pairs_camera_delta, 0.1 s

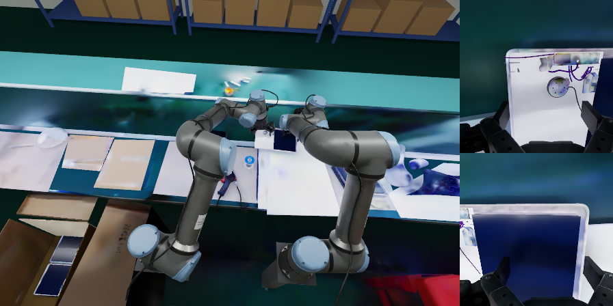R 358 -84 1338, -24 54 81, 96 24 13, 88. L 196 -104 1346, 20 58 79, 97 -2 -23, 87. Camera 1079, 2 -57 -82

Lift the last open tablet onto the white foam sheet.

R: position x=+10 y=+9 z=-8 rotation rx=+0.0 ry=+0.3 rz=+0.4 | L: position x=+13 y=+9 z=-8 rotation rx=+0.0 ry=+0.3 rz=+0.4 grip=+1
